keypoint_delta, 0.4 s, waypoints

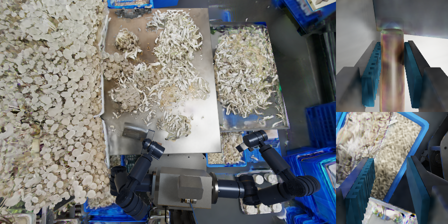R 545 1182 -75, 7 97 -25, -86 -7 -50, 26. L -133 1184 -37, -8 100 2, 30 1 96, 18. Camera 1242, 1 99 15, 100 -1 0

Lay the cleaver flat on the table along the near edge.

R501501499496501497504501501 L549501468493500484510501516
